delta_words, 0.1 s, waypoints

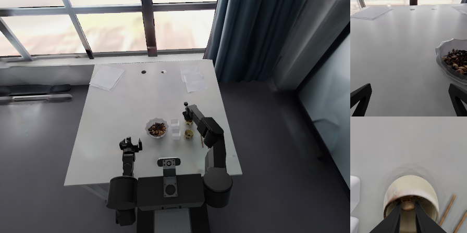R 110 1263 811, -4 99 12, 95 0 32, 18. L -299 1195 592, -6 34 94, 100 3 5, 99. Camera 1321, 0 83 55, 100 0 0

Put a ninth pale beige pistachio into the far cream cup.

R right 3 down 7 away 1 tipright 1 open 12 L right 1 away 1 tipaway 0
